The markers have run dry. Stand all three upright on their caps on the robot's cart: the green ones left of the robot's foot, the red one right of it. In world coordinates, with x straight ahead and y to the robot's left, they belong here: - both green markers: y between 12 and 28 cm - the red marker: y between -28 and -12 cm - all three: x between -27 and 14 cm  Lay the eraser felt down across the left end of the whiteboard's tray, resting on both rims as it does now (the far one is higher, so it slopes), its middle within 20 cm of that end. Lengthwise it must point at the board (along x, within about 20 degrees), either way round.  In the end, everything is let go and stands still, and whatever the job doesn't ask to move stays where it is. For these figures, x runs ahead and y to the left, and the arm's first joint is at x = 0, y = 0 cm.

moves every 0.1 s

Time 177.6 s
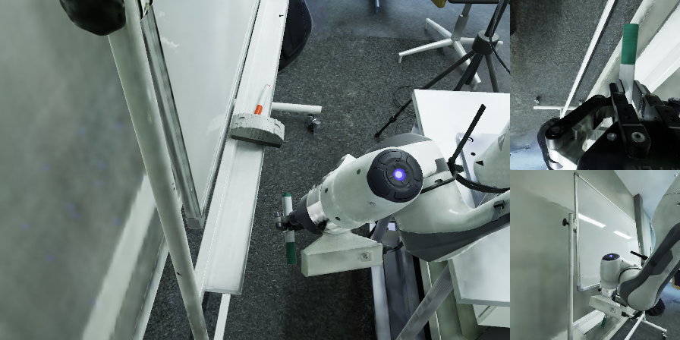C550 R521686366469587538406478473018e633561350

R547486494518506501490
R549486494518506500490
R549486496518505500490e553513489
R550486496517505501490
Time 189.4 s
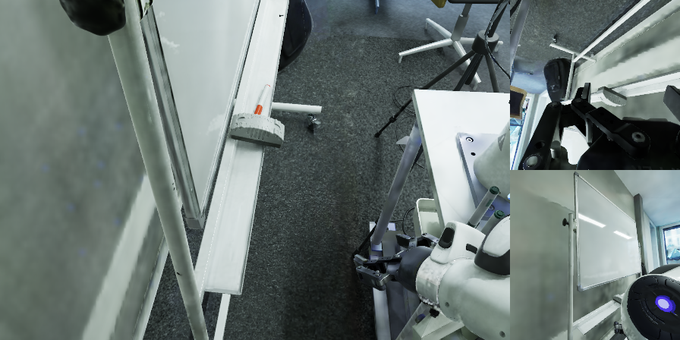C550 R558684354471567568411508455087e663567346

R468499512490491491500
R464500514489490490500
R472500513491492491500
R472500515491491491500
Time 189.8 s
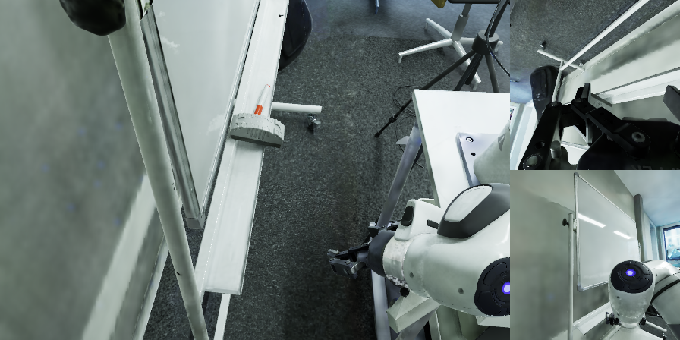C550 R546685357470574560415508448087e654563346

R470500516490489491500
R467500518489488491500
R475500516491490491500
R476501519491490491500
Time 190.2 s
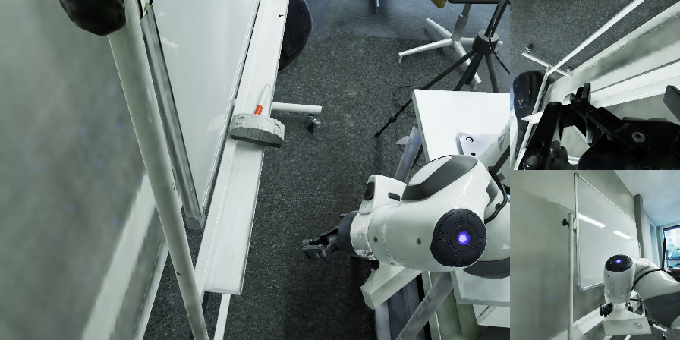C550 R534684363468579552420507440087e644560349

R476502519491488491500
R473503522490486491500
R480502519491488492500e460477534
R481502522491488492500
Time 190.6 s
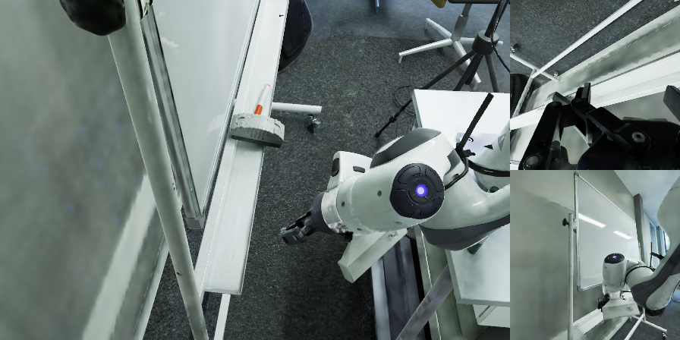C550 R524685370468584544426506433087e633556354

R482501524491487492500
R481501528490485491500
R486501523492487492500
R488500527492487493500
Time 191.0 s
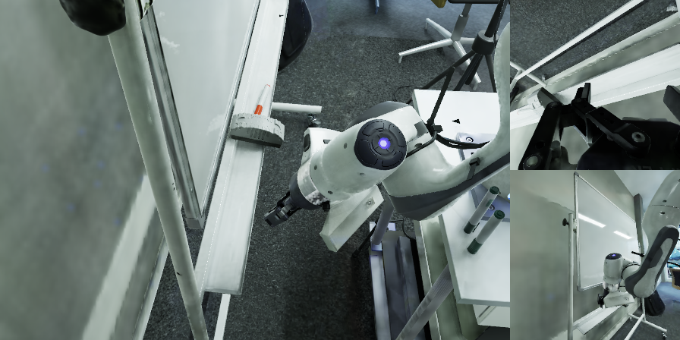C550 R516686379469588535433506426087e621553362

R489499528492486494500
R489499532493484494500
R494499527494486495500
R496498531495486496500
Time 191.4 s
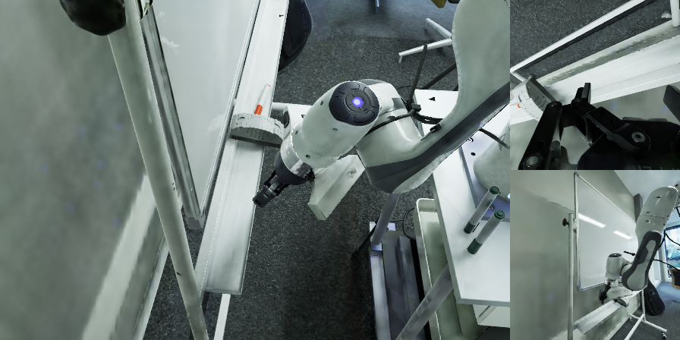C550 R509686389469591527442504419087e612550372

R499498532495485496500
R500499537495484496500
R502499531496487496500
R504497534497487497500
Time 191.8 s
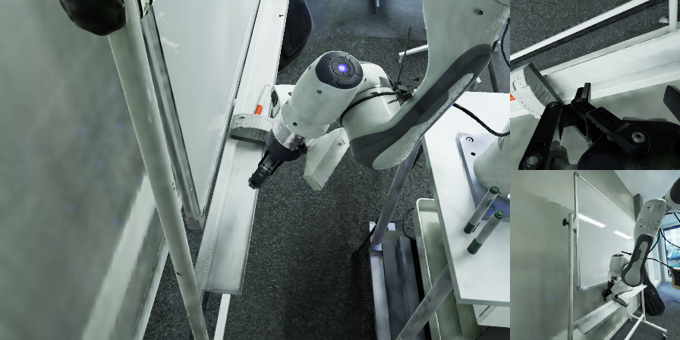C550 R506686400468593520450502413087e605548384

R506497534497486498500
R508499538498485498500
R510499532498487498500
R512499534499487498500
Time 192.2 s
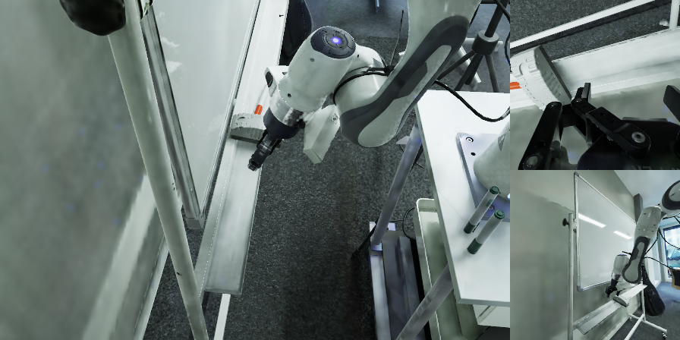C550 R505686412467593515459500409087e602547396

R513499534499487498500
R514499538499486499500
R514500532500489499500
R516500534500489499500
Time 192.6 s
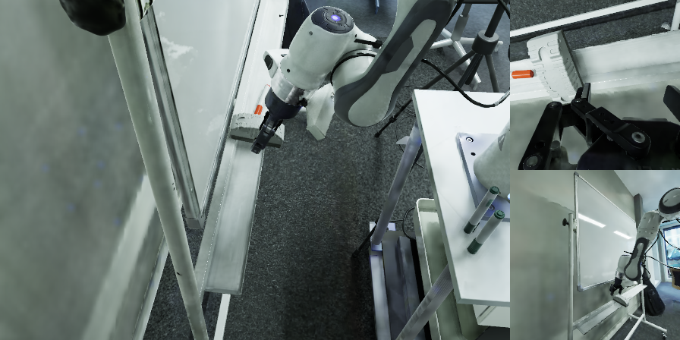C550 R505686425466593511468499405087e601546407

R518500534500488499500
R519501536500487500500
R518501532501489500500
R518502532501490500500
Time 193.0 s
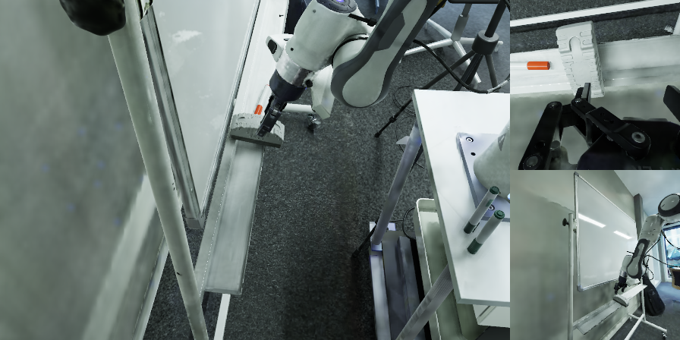C550 R507685437464593508476499403087e603546418

R517504526501490500500
R516505522501489500500
R516507521502490499500
R514509517502491499500
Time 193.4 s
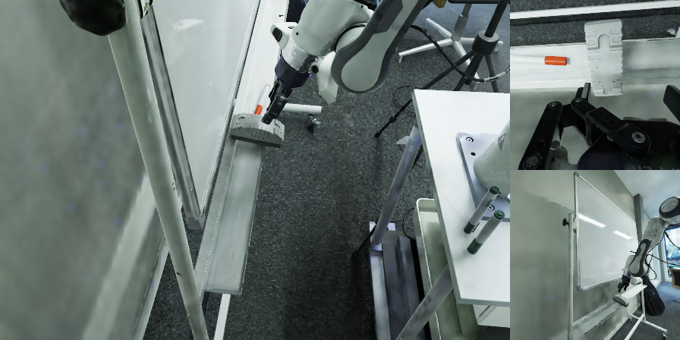C550 R509685446463592506482500402087e605545426

R510513509501492499500
R506516502501492499500
R504518498501492499500
R502519498501493499500
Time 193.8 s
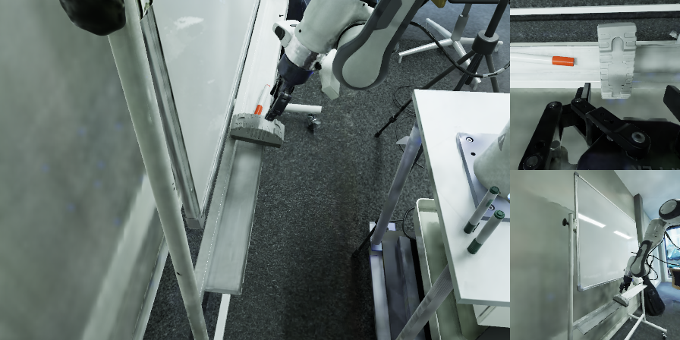C550 R511686449462592506486500401087e605546430

R500518498500493500500
R499518500500493500500
R498517501500494499500
R498515500501495499500
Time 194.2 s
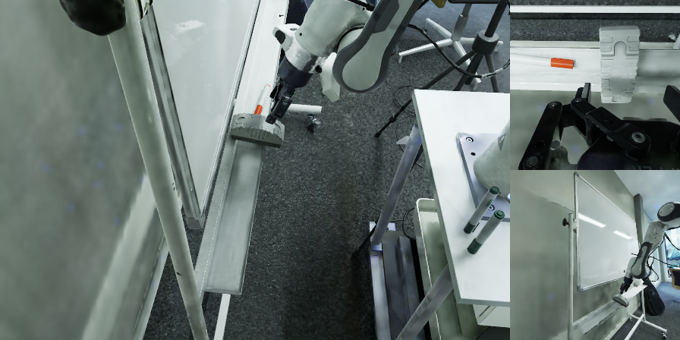C550 R511689450461592505488500401087e604548432

R498512498501495499500
R499510497501495499500
R500509497501496499500
R501508497501496499500
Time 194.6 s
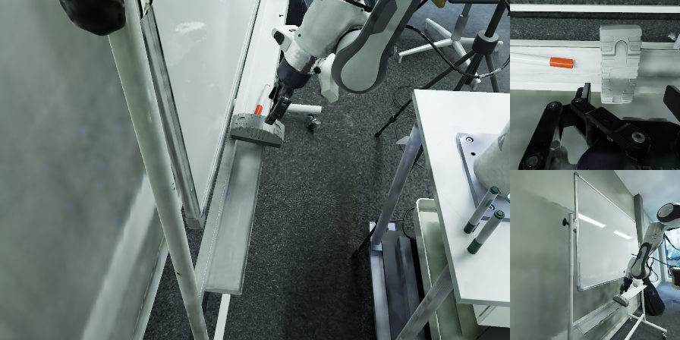C550 R510690450461592504489500401087e603549433

R501508497501496499500
R501508498500497499500
R500506499
R499503500
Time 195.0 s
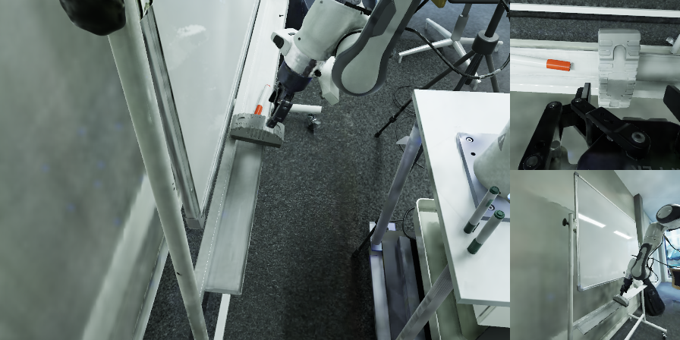C550 R510692449462592504492500400087e602550434

hold
hold
hold
hold
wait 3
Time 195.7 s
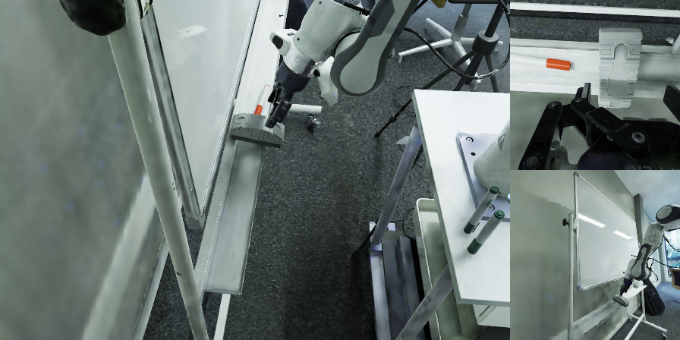C550 R510692450462592504492501400087e602550434

hold
hold
R501499498
R501499498
R501499498
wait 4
R500505503501499500500
R497510506
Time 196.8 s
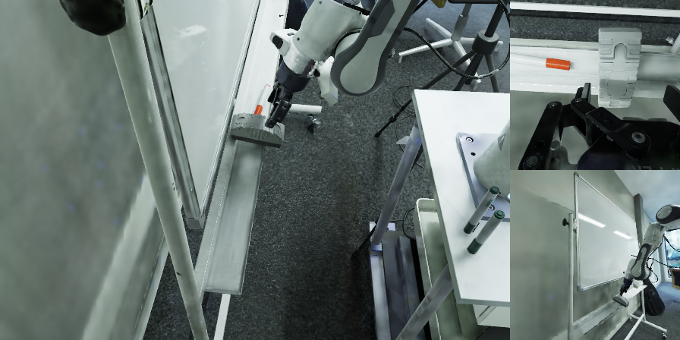C550 R510692449462592503492501400087e602550434

R495516507
R492522507501498500500
R487526505
R484528504
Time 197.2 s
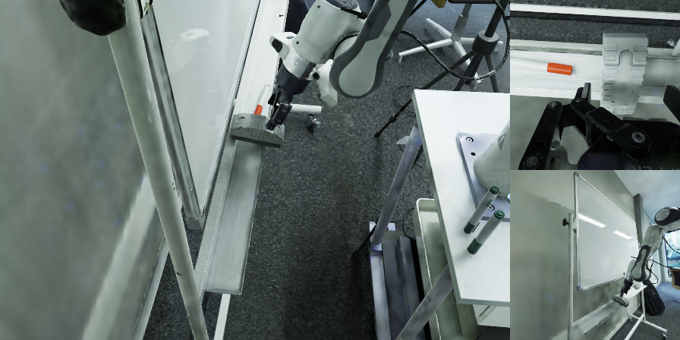C550 R510696451462593503493501400087e600552435

R485522503
R486521503
R487519504
R487518504
